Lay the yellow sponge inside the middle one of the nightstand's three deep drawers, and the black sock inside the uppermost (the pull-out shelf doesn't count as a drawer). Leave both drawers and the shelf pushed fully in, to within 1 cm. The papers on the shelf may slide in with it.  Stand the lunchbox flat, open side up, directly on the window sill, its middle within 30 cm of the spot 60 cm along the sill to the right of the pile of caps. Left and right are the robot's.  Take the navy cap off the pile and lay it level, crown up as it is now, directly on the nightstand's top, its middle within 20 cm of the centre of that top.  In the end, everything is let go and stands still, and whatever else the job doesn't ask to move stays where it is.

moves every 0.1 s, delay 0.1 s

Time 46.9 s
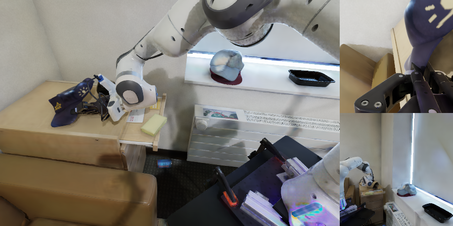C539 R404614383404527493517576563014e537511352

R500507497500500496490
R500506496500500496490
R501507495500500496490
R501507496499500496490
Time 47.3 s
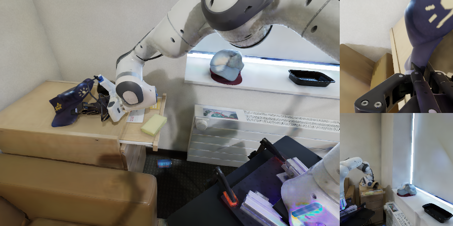C539 R404614383404527493517575564014e537512352

R501504497499500497490
hold
hold
R503501500
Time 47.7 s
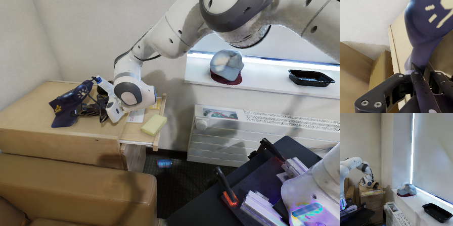C539 R404616382405529493519575563014e536512351

R503501500
R502500500
R502500500
R502500500
R502500499
R502500499
R502500499
R502500499
R501500498
R501500498
R501500498
R501500498
hold
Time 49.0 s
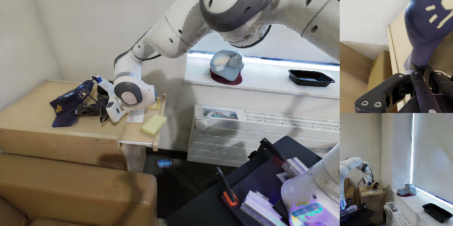C539 R404616382405530493519575563014e536512351

hold
hold
hold
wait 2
R500499500500500500535
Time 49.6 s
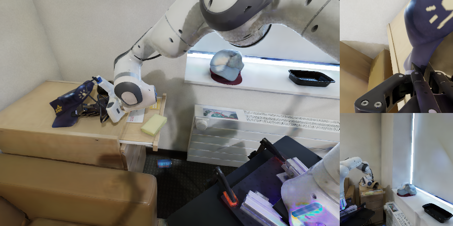C539 R405616382405530493519575563014e536511351

R500499500500500500535
R499499501500500500534
R499498501500500501524
R499497502500500501514
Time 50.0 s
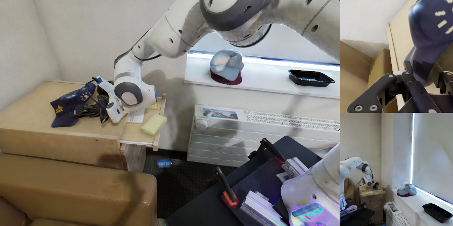C539 R405616381405531493519575563039e536511351

R499499502500500501505
hold
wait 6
R513495501
R527490502
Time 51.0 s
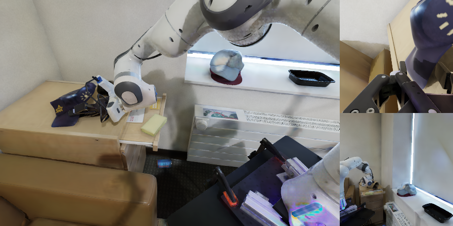C539 R405616382405530493519575563049e536511352

R535487503
R546485500502500499540
R550483496504499498540
R552481491506498498538
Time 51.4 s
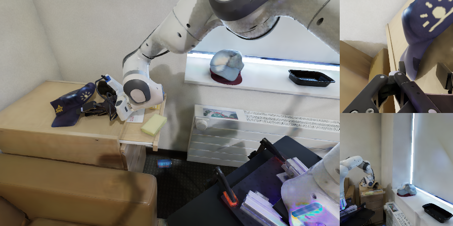C539 R412615384405530493519576562051e540507354

R554484487508498497528
R555487484509497496518
R555488483510497496508
R543489485509498497500
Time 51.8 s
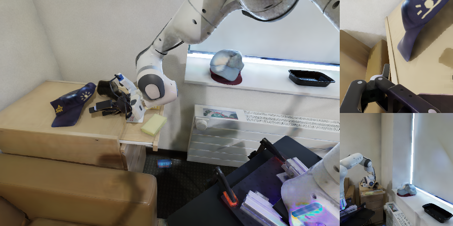C539 R428613383406534492520571568090e548497358

R542488486509498497500
R543488487510498497500
R547488488511498497500
R539487491510499498500
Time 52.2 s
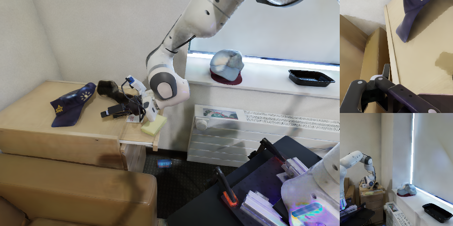C539 R440614379408539491520565573090e553489358

R541486492510499498500
R542486492511499498500
R546487491512498497500
R538487492510499498500
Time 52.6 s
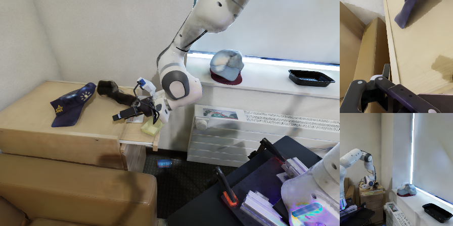C539 R452614376410542491520559579090e557482357

R539487492510499498500
R540487492511499498500
R545487491512498497500
R536487494511499498500
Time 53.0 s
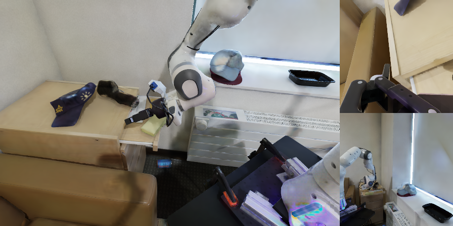C539 R464614373412546492520552583090e561476356

R538486494511499498500
R539486494512499498500
R544487493512498497500
R535487495511499498500
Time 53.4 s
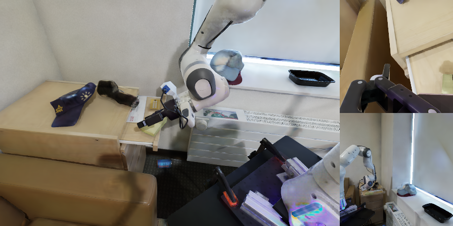C539 R476614371414550493519544588090e564471353

R537487495511499498500
R538489494512498498500
R543490493513498498500
R534490496511499499500
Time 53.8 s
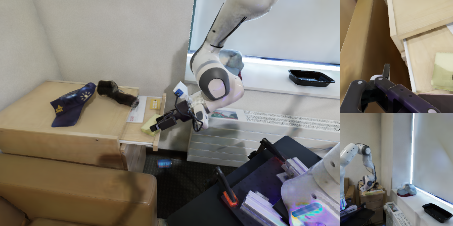C539 R488614368416554495518536592090e568466351

R533499497512499498500
R531507498513499497500
R533516498515498496500
R524512499512499498500
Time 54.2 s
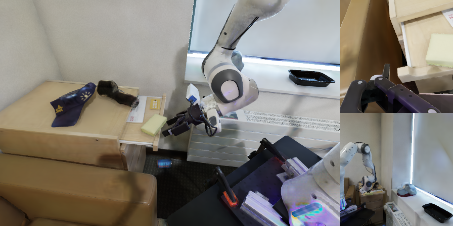C539 R498616366418557497517529594090e570464350

R516522501511500498500
R508532503511500498500
R505543504511500497500
R501539505509500497500
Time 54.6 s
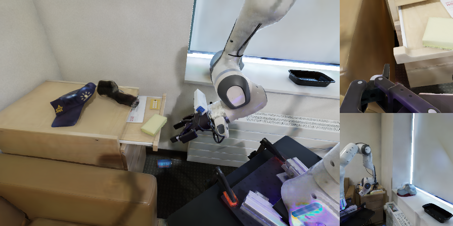C539 R507622365420560502516519597090e570467352

R497544507509500497500
R494547508509500497500
R492552509510500497500
R492544508508500498500
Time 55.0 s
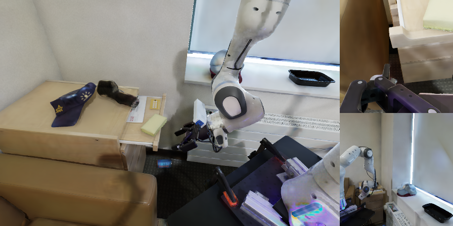C539 R508633364421562506517513598090e567476358

R490547507507501498500
R488549508507501498500
R486553508507502498500
R487545507506501498500
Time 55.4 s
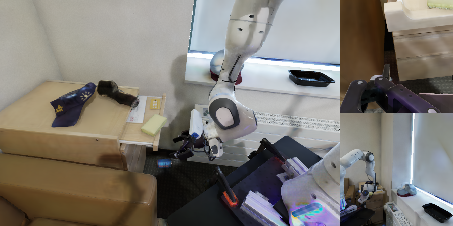C539 R507645365422562509518509598090e563487362

R485546505505502499500
R482547505505502499500
R479550506504503500500
R481543505504502500500
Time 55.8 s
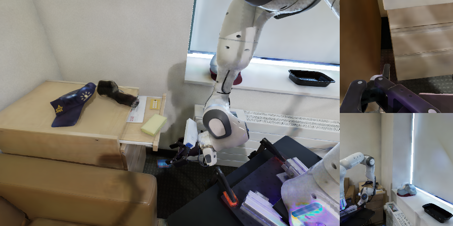C539 R503656365422562511520507598090e560498365

R479544504503503500500
R476545504503504501500
R472548504502505501500
R475540502502504501500
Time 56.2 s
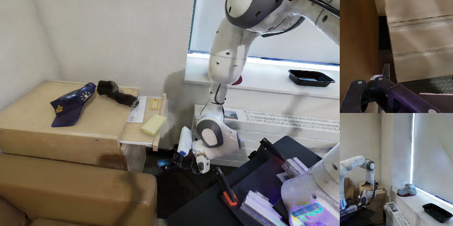C539 R499667365422561513522508597090e556510366

R473542501501504501500
R471543501501504502500
R468546502500505502500
R473539502500505502500
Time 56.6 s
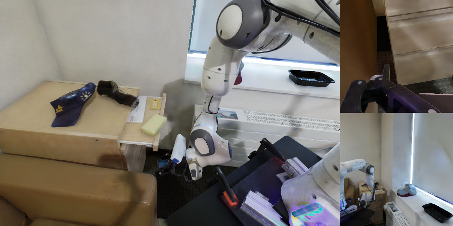C539 R493677364421559515524509597090e554521365

R470540501500505503500
R467541501500506504500
R463543502500506505500
R456537502501506509500e484554473
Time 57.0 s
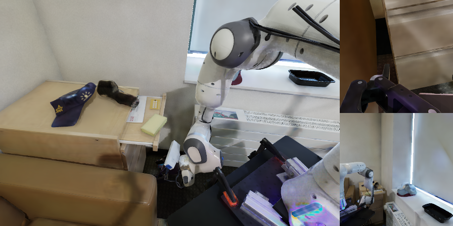C539 R486687364419556517527511596090e552533362

R450530503503506513500e484555469
R453522502503505513500
R457517503503504510500
R461513507503503506500
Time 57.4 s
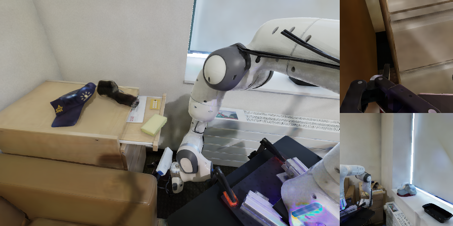C539 R473693363413545520529514595090e549546356

R463509510502504504500
R464507511502503502500e474514470
R471505509
R478504506
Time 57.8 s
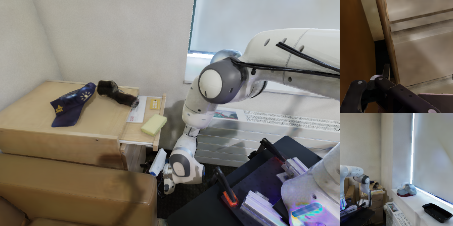C539 R464695366411541522530514594090e545551351

R488504510
R497505516
R503506522501505499500
R504506524500507498500
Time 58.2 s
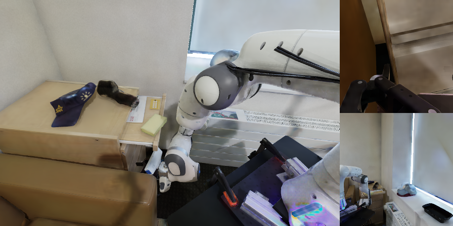C539 R460694368411540521529514595090e542551347

R503505523500508498500
R503504525501508498500
R503504529501509498500
R504504532501510498500
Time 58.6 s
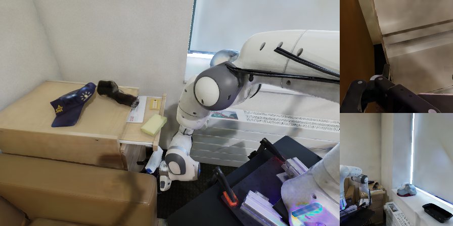C539 R461694369411540522529515594090e542551347

R504503535502510498500
R504503538502511498500
R505503541502511498500
R505503542502512498500
R505503542502512498500
R505502542502512498500
R505502542502511498500
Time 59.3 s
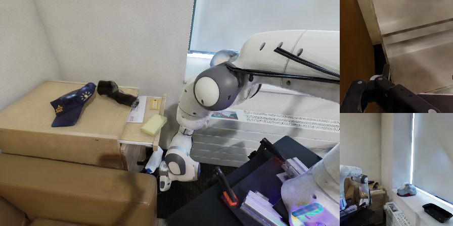C539 R461694369411540522530516594090e542551347

R505502542503511498500
R505502542503511498500
R505502542503511498500
R505502542503511498500
R505502542503511498500
R511502543503511498500
R518502544503511498500
R529502544502511496500
R540502544502511495500
R553502544501511491500e519483526
R565502544500510487500e520475530
R558502544501510488500
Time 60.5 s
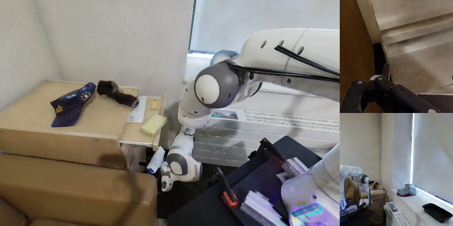C539 R463694368411541523531517593090e542551348

R563501544500509484500
R566501544499508480500
R556501545500508482500
R548500546502508485500
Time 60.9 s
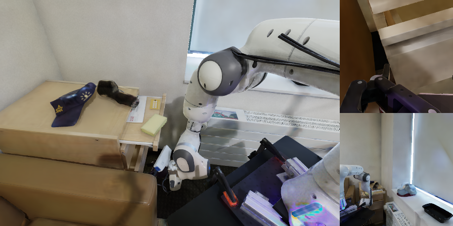C539 R475695367416551521534518592090e544544353

R552499546502508484500
R560499546501508481500e515473519
R555499546501508483500e515476519
R562498546501508481500
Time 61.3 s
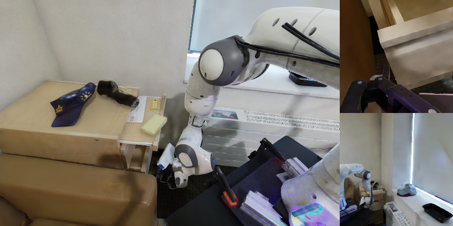C539 R483695366423561518535517592090e544538356

R566498546501507479500
R556498547502507483500
R546497548504507487500
R549497548504507486500
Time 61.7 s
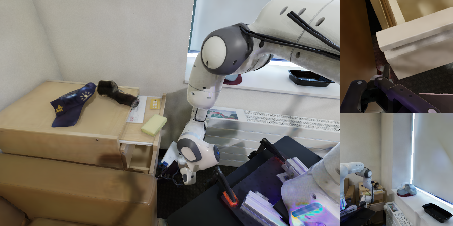C539 R494695365432572514537516591090e545532358

R556497548502507482500
R552497548503507483500
R555497548504507487500
R548495530502505493500
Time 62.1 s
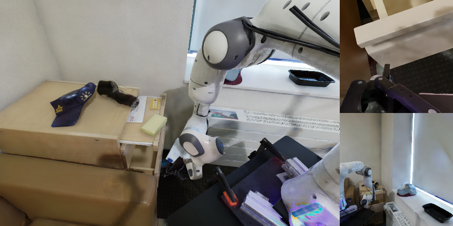C539 R506695372442580516540511591090e546529359

R531497507500503496500
R516497495499501497500
R502495477
R494494464
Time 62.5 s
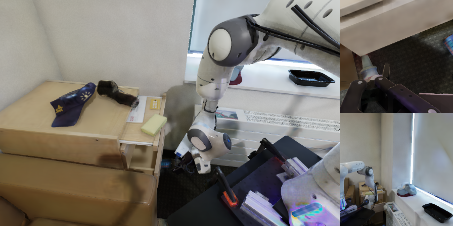C539 R517696378447583519546509588090e550528362

R492493452
R492492459
R493475470503491496500
R495458482505485494500
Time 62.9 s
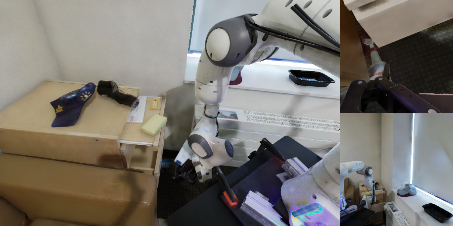C539 R517696366447583517544510589090e547527360

R495441496507480492500
R498430503507476490500
R499426506507474488500
R500425506506473488500
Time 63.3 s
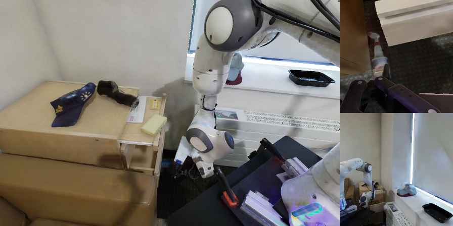C539 R516685365449585512528504596090e544516358

R500428503506472488500
R500431501506472489500
R500434500506473489500
R499436499506473489500
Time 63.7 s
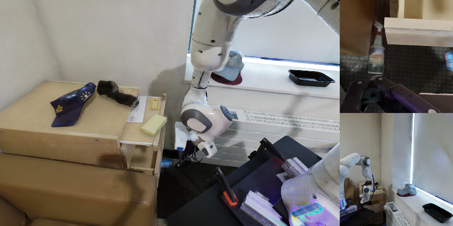C539 R515666369457590504503497600090e543497354

R497437498505473490500
R496437497505474490500
R495437498505474490500
R495437499505475490500
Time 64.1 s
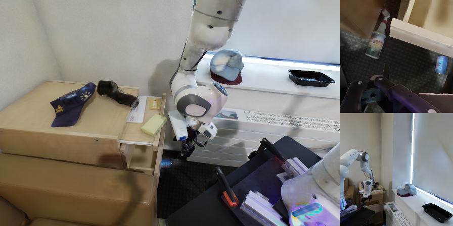C539 R515650371466594498475493597090e545484349

R496440501505476491500
R498454500504483494500e516461481
R499454499504483494500e507459468
R497455500505480493500
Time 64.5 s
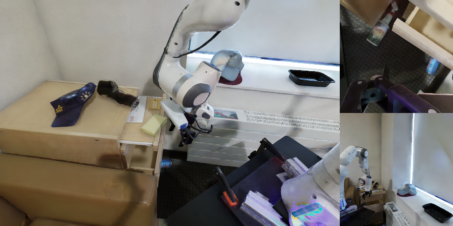C539 R512638373474597495455492589090e550474346

R492451502505477491500
R481452504505476491495
R473454506505476491495
R466464511505477492500
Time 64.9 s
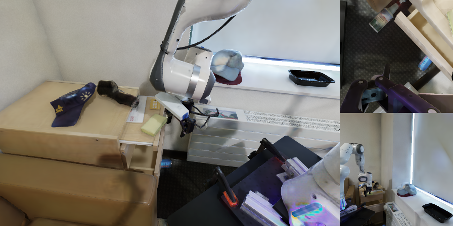C539 R510626376485599495434494575086e547464334

R464474515504479493500
R466484517503482494500
R468492519503485495500
R470498519502488496500
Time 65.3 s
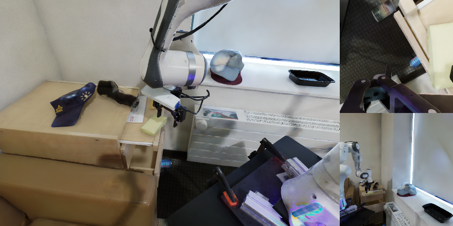C539 R502618379494600497420497559084e543461324

R472503517502490497500
R474505515502491497500
R477505512502492498500
R479504510501493498500
